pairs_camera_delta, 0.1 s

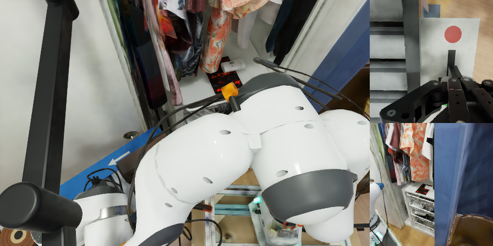R -251 339 760, 0 45 89, 60 72 -36, 0. Camera 968, 0 -45 -89

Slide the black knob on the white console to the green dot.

position x=-1 y=+0 z=+0 rotation rx=-0.1 ry=-0.1 rz=+0.1 grip=+1
